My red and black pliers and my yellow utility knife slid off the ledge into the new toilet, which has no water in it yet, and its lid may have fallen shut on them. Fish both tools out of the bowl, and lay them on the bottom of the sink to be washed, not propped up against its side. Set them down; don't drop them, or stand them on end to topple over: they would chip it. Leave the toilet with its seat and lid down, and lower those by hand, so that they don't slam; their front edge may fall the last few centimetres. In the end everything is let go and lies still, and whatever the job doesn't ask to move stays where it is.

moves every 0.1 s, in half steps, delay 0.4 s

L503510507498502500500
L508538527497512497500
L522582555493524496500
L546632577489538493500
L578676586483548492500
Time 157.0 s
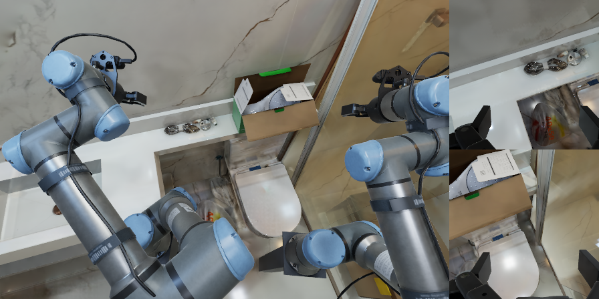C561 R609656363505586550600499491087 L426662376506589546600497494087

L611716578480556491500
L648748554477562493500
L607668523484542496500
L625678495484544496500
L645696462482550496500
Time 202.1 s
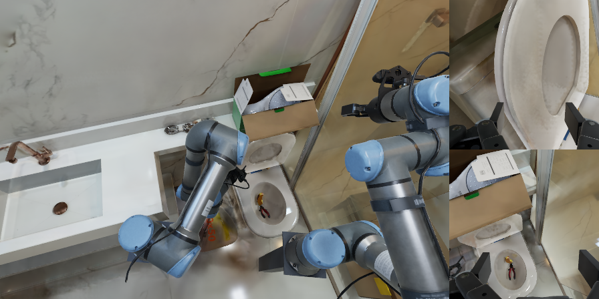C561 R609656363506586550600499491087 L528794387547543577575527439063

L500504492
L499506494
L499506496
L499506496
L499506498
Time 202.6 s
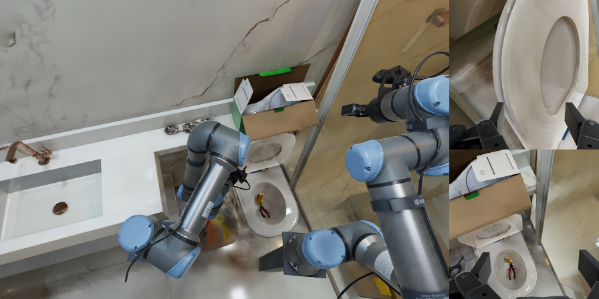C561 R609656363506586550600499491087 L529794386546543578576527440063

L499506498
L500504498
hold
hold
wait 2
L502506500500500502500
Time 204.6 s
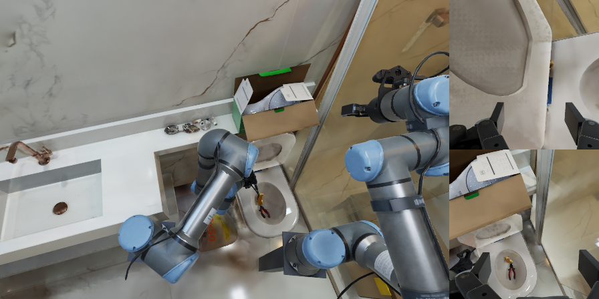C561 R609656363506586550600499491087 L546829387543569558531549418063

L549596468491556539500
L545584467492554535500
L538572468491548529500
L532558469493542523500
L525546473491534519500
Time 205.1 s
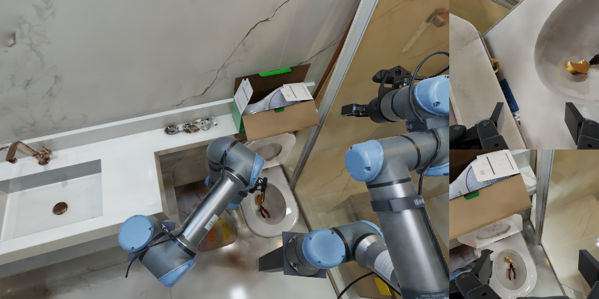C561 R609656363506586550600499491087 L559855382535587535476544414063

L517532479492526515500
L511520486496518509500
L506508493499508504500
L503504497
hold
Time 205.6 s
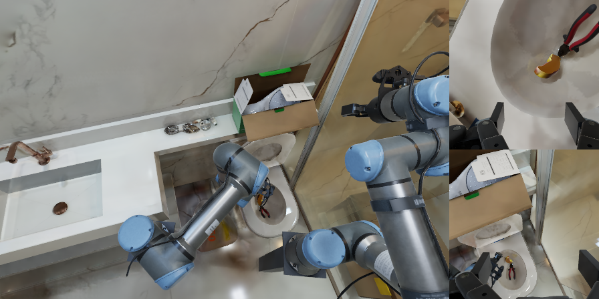C561 R609656363506586550600499491087 L566869376525595519440530426063

hold
hold
hold
L504510499500504502500
L514534495497514505500
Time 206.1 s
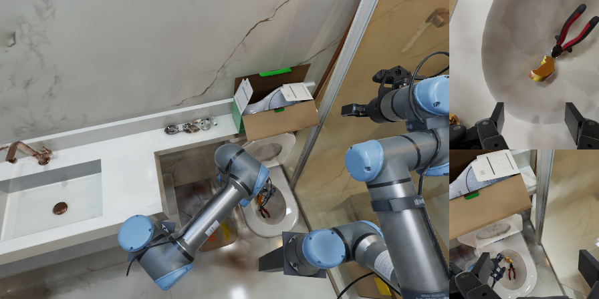C561 R609656363506586550600499491087 L567871374524596516436528429063

L524566485491528510500
L535596475488540516500
L541616465483550519500
L541626456481558520500
L536624445479562520500
L529614439477560517500
L521598437478556513500
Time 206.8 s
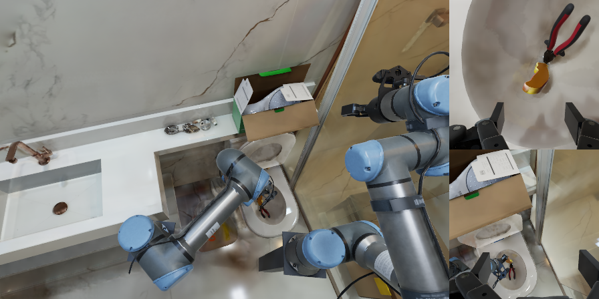C561 R609656363506586550600499491087 L572883372519598507422520440063

L513580444479548509500
L508560450484538506500
L504536468488524505500
L502516484495512503500
L499504496
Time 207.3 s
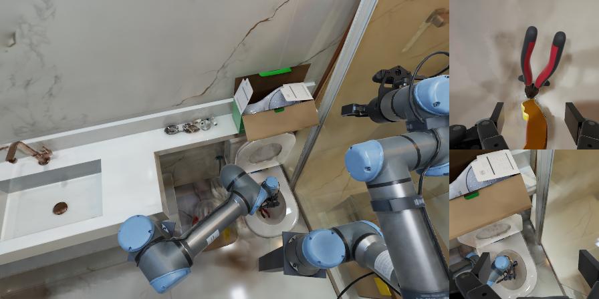C561 R609656363506586550600499491087 L579908360504599486402501479063

hold
hold
hold
hold
L500510502
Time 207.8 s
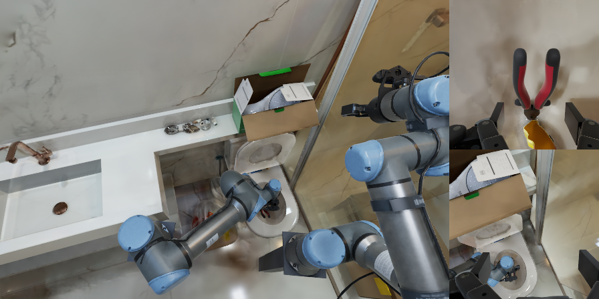C561 R609656363506586550600499491087 L580915354499598479400497494063

L500522502
L498532501498500501500
L496532499
L496520501
L496520499
L498520501498500500500
L498522501
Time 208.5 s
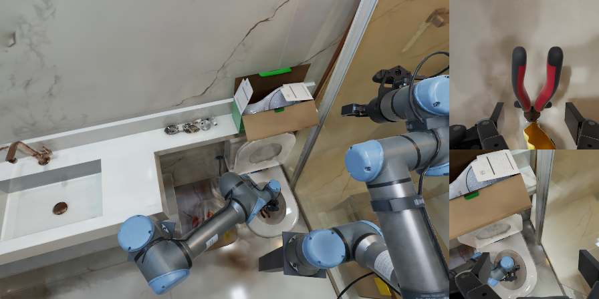C561 R609656363506586550600499491087 L580919355498598479400497494063

L498518500
L497518495
L499520496
L499514496
L501512496
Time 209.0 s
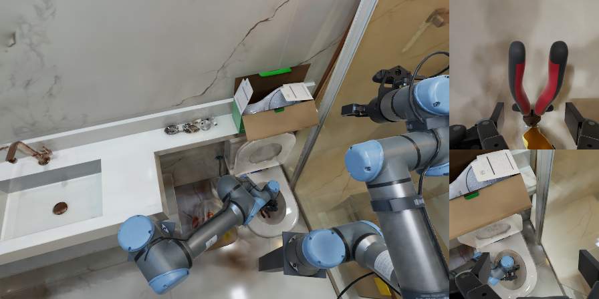C561 R609656363506586550600499491087 L580923355498598478400497494063

L499512496
L499514496
L499514496
L499512496
L501508496
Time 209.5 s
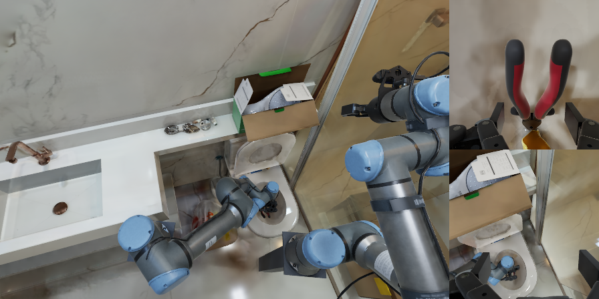C561 R609656363506586550600499491087 L579926354498598478400497494063

L499506496
L501506496
L499508496
L501508496
L499508496
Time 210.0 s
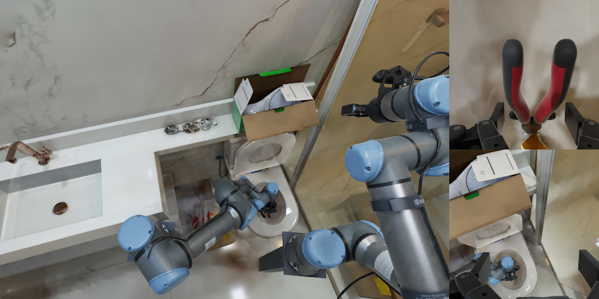C561 R609656363506586550600499491087 L579928354498598478400497494063

L500508498
L499506498
L500506498
L499506496
L500506498
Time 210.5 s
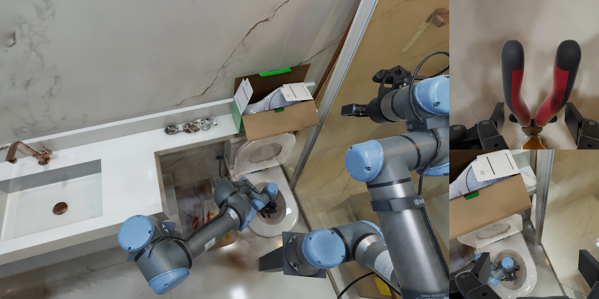C561 R609656363506586550600499491087 L579930353498598478400497494063

L499506496
L500506498
L500506498
L500506498
L499504496
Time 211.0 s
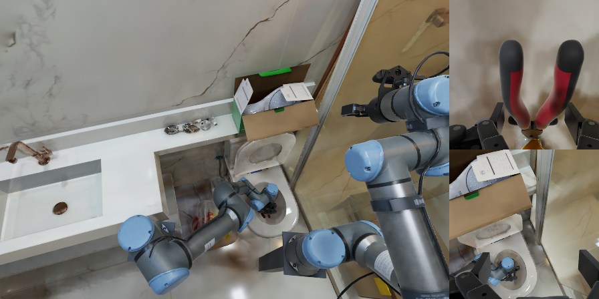C561 R609656363506586550600499491087 L579931353498598478400497494063

L499502496
hold
hold
hold
L502500500498500501460
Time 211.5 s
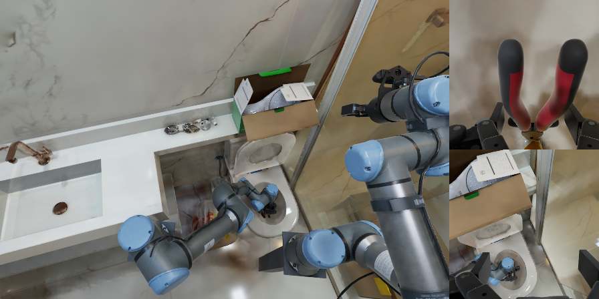C561 R609656363506586550600499491087 L579932353498598478400497494063

L502500500498500501460
L500500500498500500460
L499500498500500500460
L499500498500500500460
L500500498500500502460
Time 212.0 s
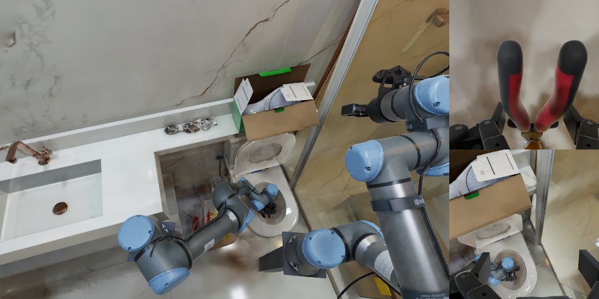C561 R609656363506586550600499491087 L579932353498597477400497494058

L500502500
hold
hold
hold
L499496498
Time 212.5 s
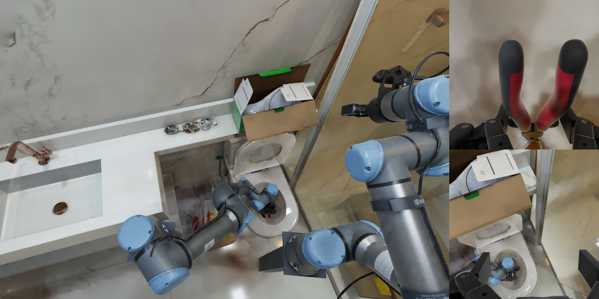C561 R609656363506586550600499491087 L579932353498597477400496494054

L499490498
L498478500
L503470503
L507450506
L509438506
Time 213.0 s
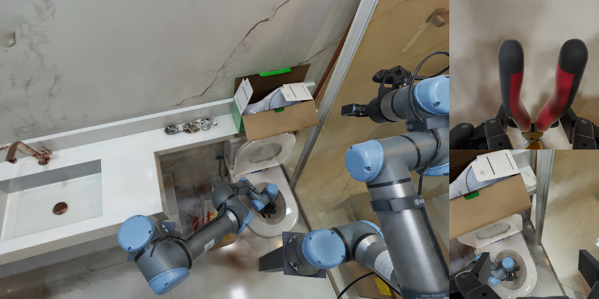C561 R609656363506586550600499491087 L579932353498597477400496494054

L507412506
L506396508
L504382507
L506382508
L504382507
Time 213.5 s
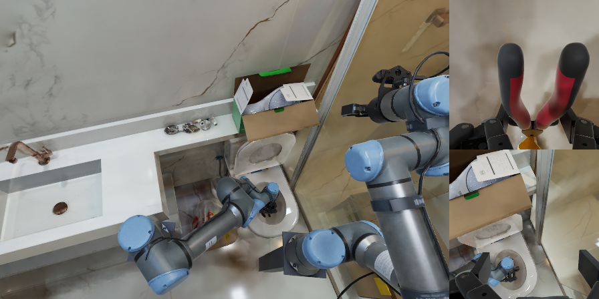C561 R609656363506586550600499491087 L578924352497597477400496494054

L504382507
L504382507
L503384507
L502384509
L502384509
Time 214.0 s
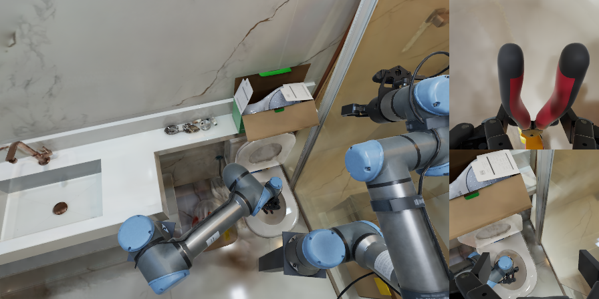C561 R609656363506586550600499491087 L578900352497597477400496494054

L504424509
L504464507
L505496505
L503498503
L501498502
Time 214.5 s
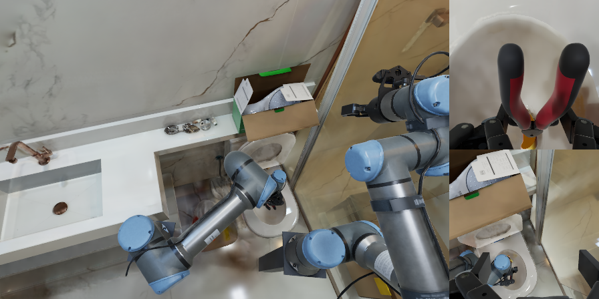C561 R609656363506586550600499491087 L577873352497597477400496494054

L501498502
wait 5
L501476502
L500452502
L483418502502502499490
L467402500505504497490
L444390503509508496490
L431390504512510495490
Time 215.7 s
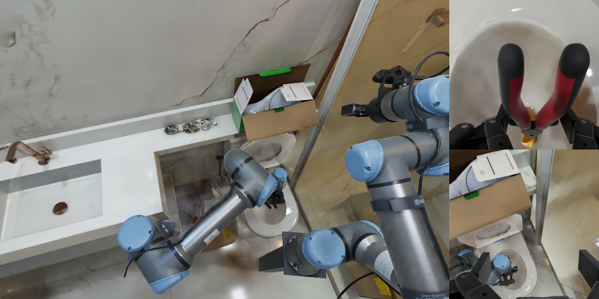C561 R609656363506586550600499491087 L578871352498597477400496494054

L421392504512510495490
L421392504512510495490
L423392504511510496490
L423392504511512496490
L423394502511510496490
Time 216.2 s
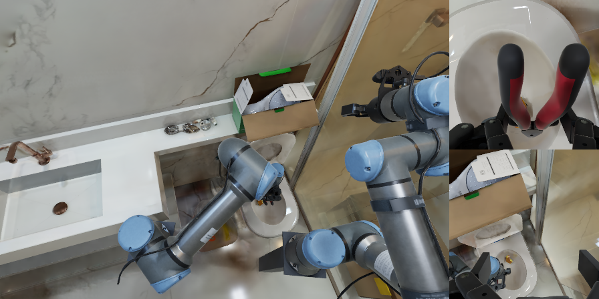C561 R609656363506586550600499491087 L568849353499598482400499499054

L421394502512510495490
L421392504514510495490
L421392504512512495490
L423392504512512495490
L423394504512510495490
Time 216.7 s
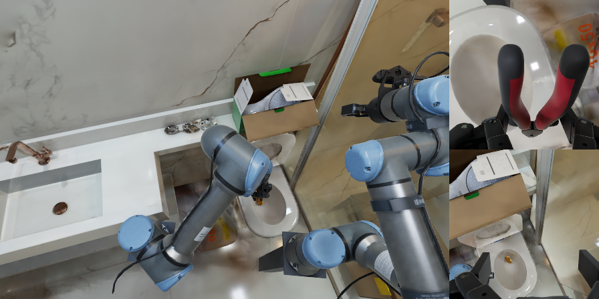C561 R609656363506586550600499491087 L550825353502600491400502507054

L423394504514510495490
L421394502513510497490
L421392502511512496490
L421392504511510496490
L421392504512510495490
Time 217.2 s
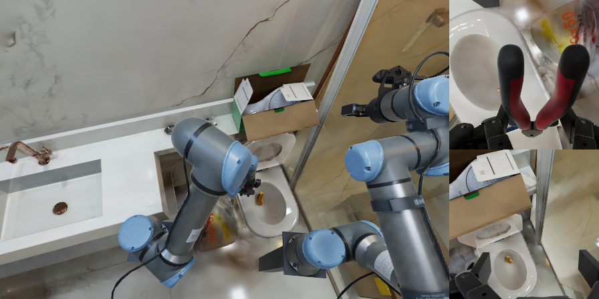C561 R609656363506586550600499491087 L532801354506600500401506515054

L421394502512510495490
L421394502512512495490
L421394502511512496490
L420394499511510496490
L418396499511510496490
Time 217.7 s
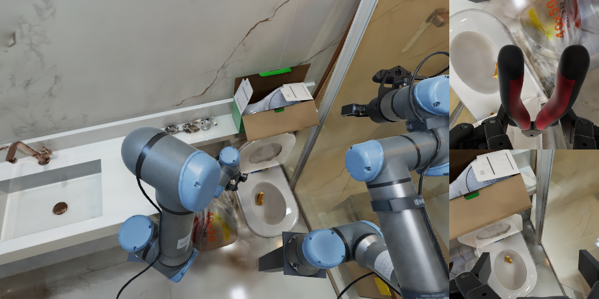C561 R609656363506586550600499491087 L515776354509599509403507524054

L417398497512510495490
L415400496512512495490
L411402493512512495490
L409404493511512496490
L408408490511510496490
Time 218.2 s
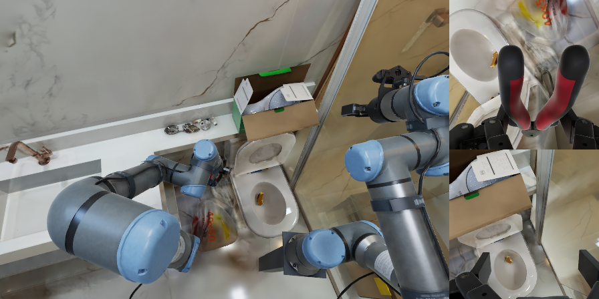C561 R609656363506586550600499491087 L497752355514598516406508533054

L406408488512510495490
L404410488514510495490
L402410487514510495490
L401414485511510496490
L397414484512510495490
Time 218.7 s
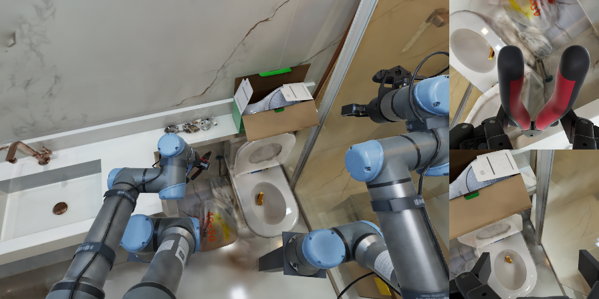C561 R609656363506586550600499491087 L477731353519595523409508541054

L397418482512512495490
L397418482514512495490
L398418480511512496490
L398418480511510496490
L396418479511510496490
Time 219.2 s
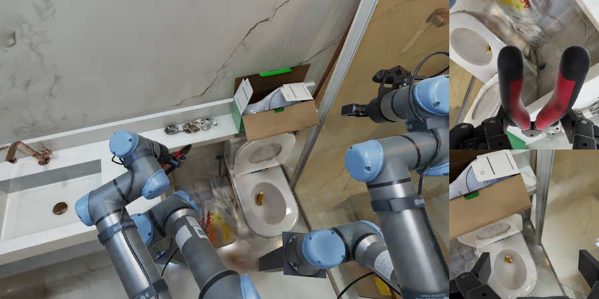C561 R609656363506586550600499491087 L454712349525592530413508549054

L396420479512510495490
L396418479512510495490
L398420480512510495490
L433448486507508496490
L471478493
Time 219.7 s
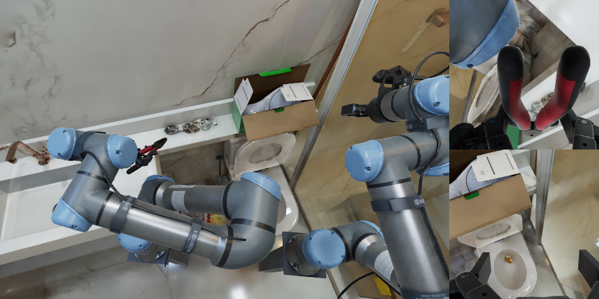C561 R609656363506586550600499491087 L431693345531588536418505557054

hold
hold
hold
L494502501
L471506501
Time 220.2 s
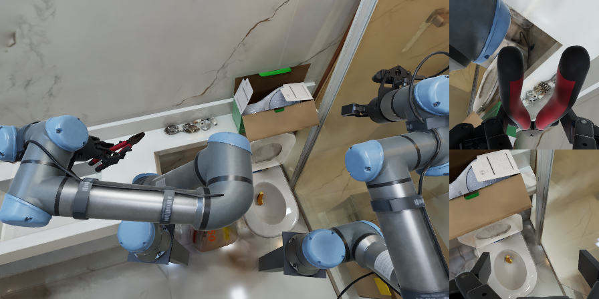C561 R609656363506586550600499491087 L416681342535585539421504562054

L438514502502498500490
L405526502
L378540504504498499490
L355558503
L339578503505498497490
L330600499505498497490
L328622498507496497490
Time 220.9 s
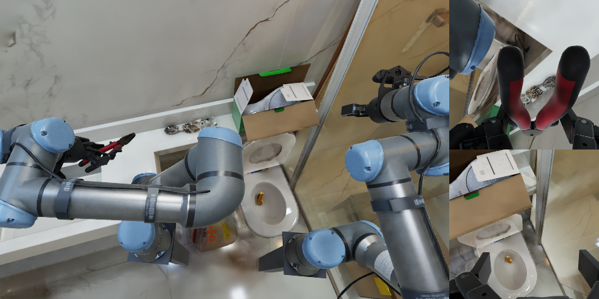C561 R609656363506586550600499491087 L404684342535585540421503561054

L332642497507498497490
L343662496507496497490
L357678495505498497490
L379690492505496497490
L399696492505498497490
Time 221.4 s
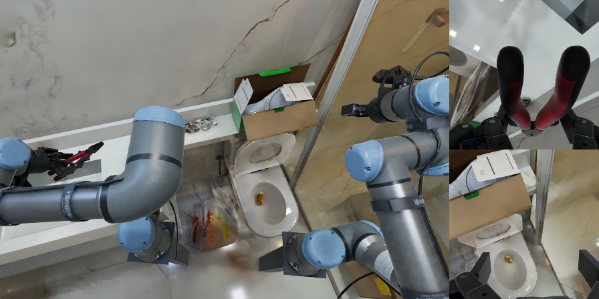C561 R609656363506586550600499491087 L368705342535583544420502560054

L422696492507496497490
L444690495507498497490
L466678496506498499490
L482664498504498499490
L494642499
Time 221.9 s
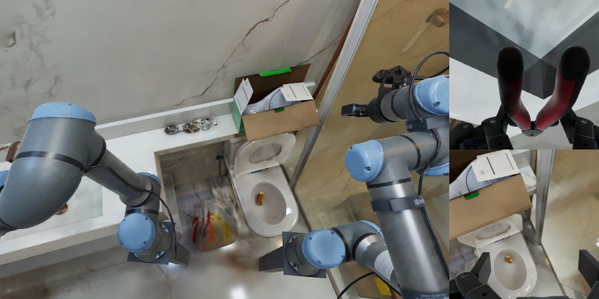C561 R609656363506586550600499491087 L338745341536580548419501559054

L500614498503498497490
L504584499
L504552499
L502524500
L502506500
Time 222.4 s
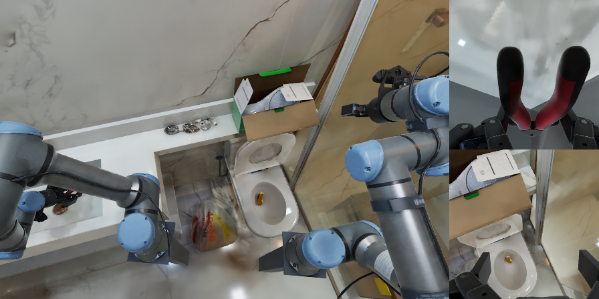C561 R609656363506586550600499491087 L332782340535578551418499557054

hold
hold
hold
hold
L500502500
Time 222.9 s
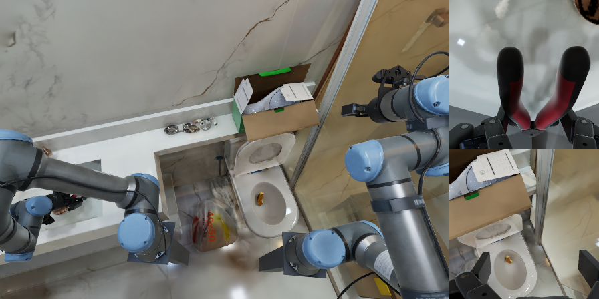C561 R609656363506586550600499491087 L332791340536578552418500557054

L501504502
L501506502
L501506502
L501506502
L501506502
L503506503
L501506502
L503506503
L501506502
L501504504
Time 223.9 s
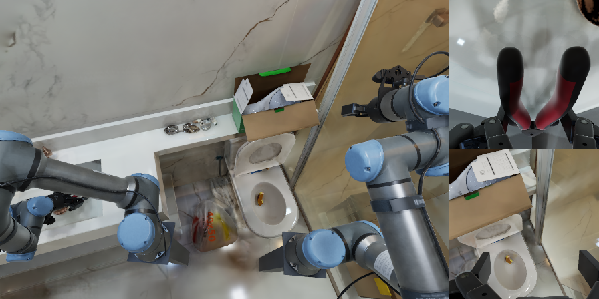C561 R609656363506586550600499491087 L333792340536578552418500557054

L501504504
L501504504
L501506502
L501506502
L501506502
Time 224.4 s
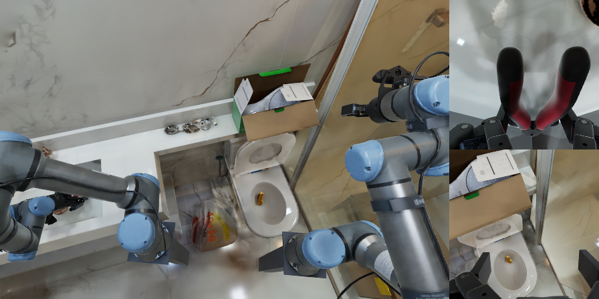C561 R609656363506586550600499491087 L333793341536578552418500557054

L503506503
L503504503
L503504503
L501504502
L501506504
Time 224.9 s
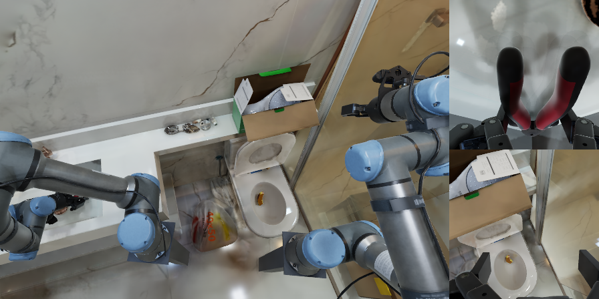C561 R609656363506586550600499491087 L333794341536578552418500557054

L503506505
L501506504
L501504502
L501506502
L501506502
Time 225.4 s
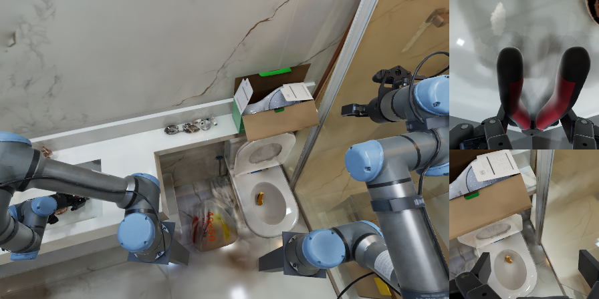C561 R609656363506586550600499491087 L333795341536578552418500557054

L501504502
L501504502
L501504502
L503504503
L503504503
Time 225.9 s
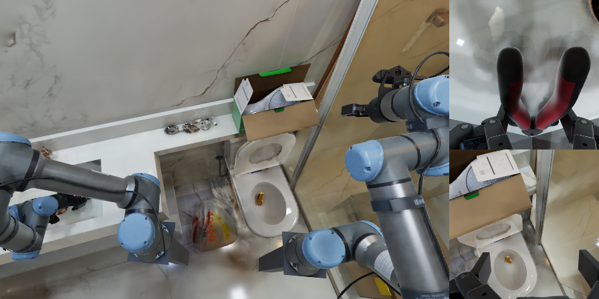C561 R609656363506586550600499491087 L334796342536578552418500557054

L503504503
L501506502
L501506502
L500506502
L500500500
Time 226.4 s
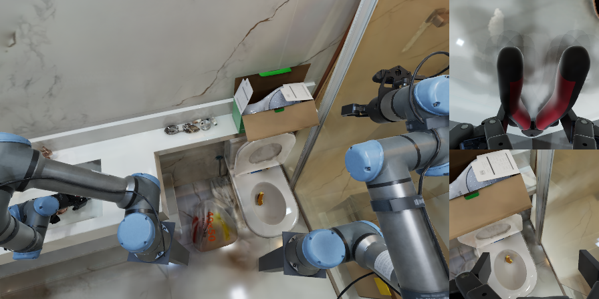C561 R609656363506586550600499491087 L334797342536578552418500557054

L500500500
L502498500
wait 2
L500498500500500500517
L500498500500500500517
L500496500500500500517
L500496500500500500512
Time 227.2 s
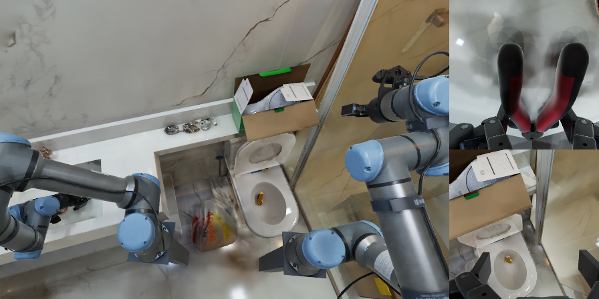C561 R609656363506586550600499491087 L334798342536577552418500557054

L500492500
L500490500
L500478500
L500470500
L500430492493492504500
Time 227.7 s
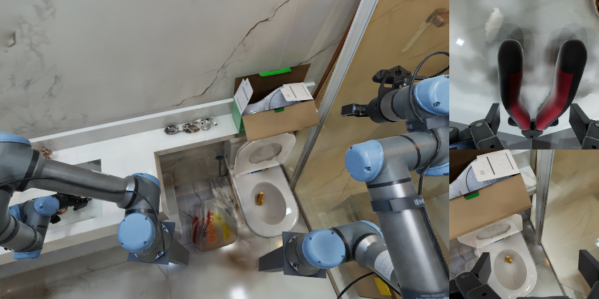C561 R609656363506586550600499491087 L334797342536577552418500557071

L500400484486484507500
L507376477479476509480
L516378477480472508480
L537392482478468505482
L553404486478464505500
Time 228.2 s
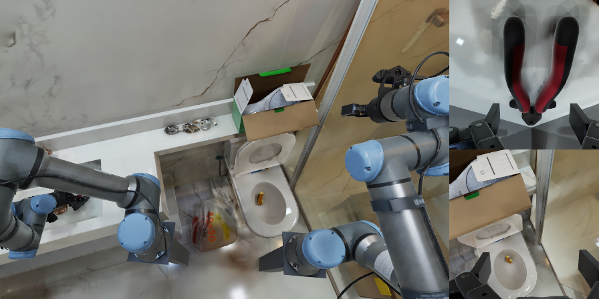C561 R609656363506586550600499491087 L334786341532580551416500554071

L568420489479462503500
L574424491481462504500
L576430491481462504500
L578430492481464504500
L578430492479464503500
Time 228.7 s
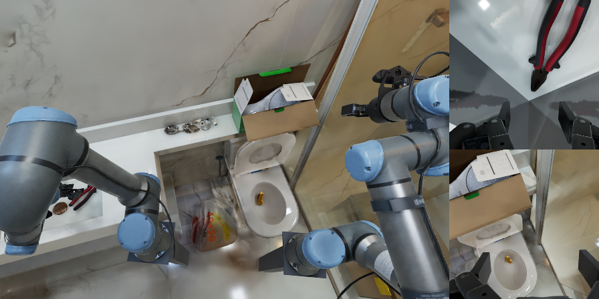C561 R609656363506586550600499491087 L341764338518588543406503533052

L578430492479462501500
L578430492479462501500
L578430492481462502500
L578430492481464504500
L578430492481462504500
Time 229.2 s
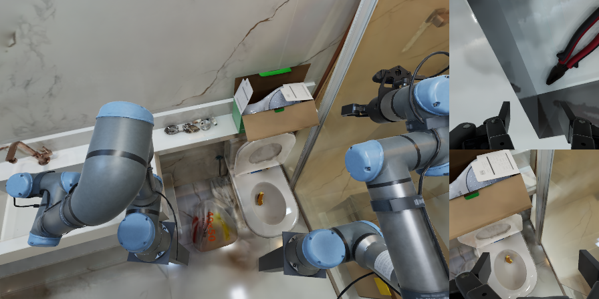C561 R609656363506586550600499491087 L359748336505594532400504504052

L548456495487476503500
L519478498494490501500
hold
hold
hold
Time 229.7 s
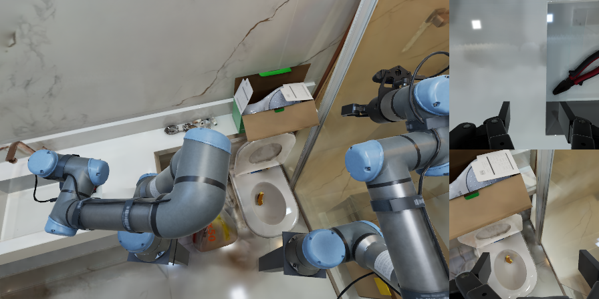C561 R609656363506586550600499491087 L376732334496598518403500475052

hold
L501502502
L504504511
L509506523500500498500
L516510535499500496500
L524514547497500493500
L531518559496500493500
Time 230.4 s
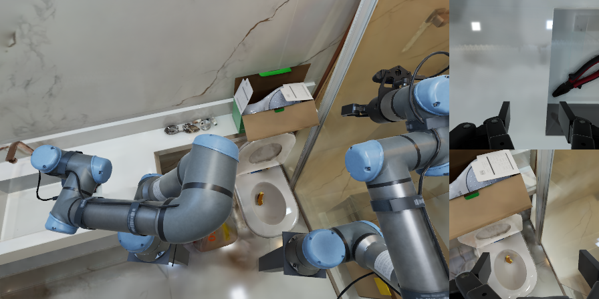C561 R609656363506586550600499491087 L377731334495599516404500473052

L539524569494500490500
L551528578492500492500
L562534585492500492500
L578540588491500494500
L591546592489500493500
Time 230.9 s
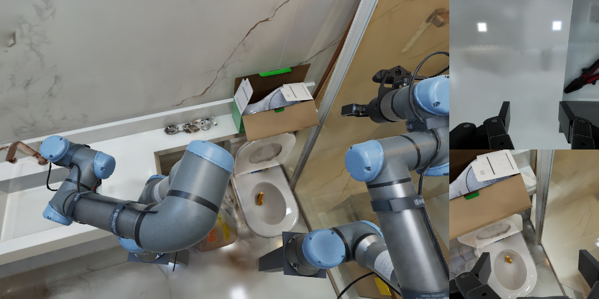C561 R609656363506586550600499491087 L382734344499599514404503473052

L610552592487500495500
L625560589486500497500
L642566579486500499500
L658572570487500501500
L672578555486500505500
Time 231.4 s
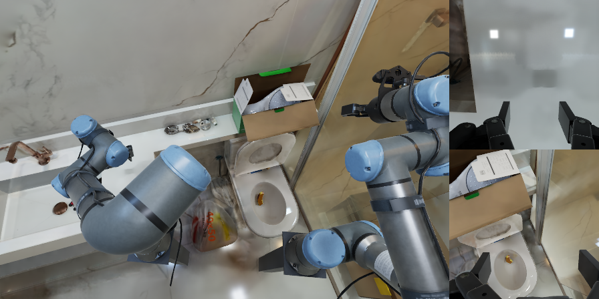C561 R609656363506586550600499491087 L398742363505600507404507473052

L682584539488500507500
L687588520487500509500
L689590500490502508500
L688592479491502510500
L684592460495502511500
